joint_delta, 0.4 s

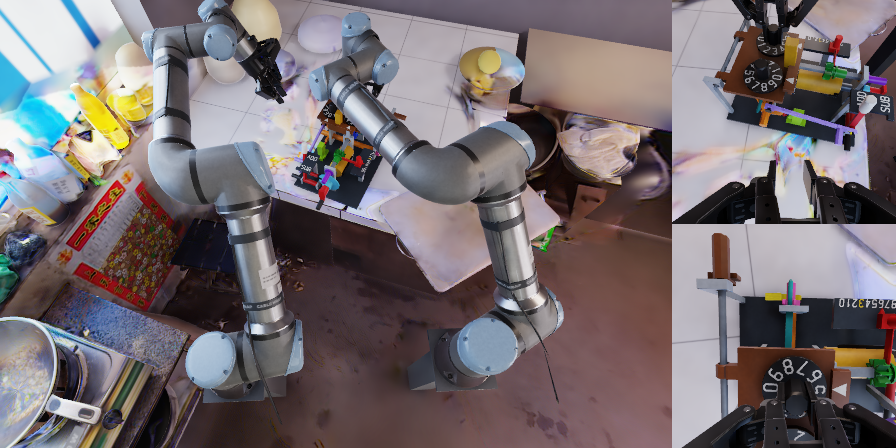R joints -62 -133 -52 -85 90 -217, 750 -63 182, 0 -1 -100, -90 43 0, 23. L joints -82 -139 -35 -107 64 117, 789 172 233, -12 -46 -88, -96 27 -1, 30. Camera -122 18 1068, 47 0 -89, -4 -100 -2

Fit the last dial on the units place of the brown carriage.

R500504493506500486515 L500500500500500500499
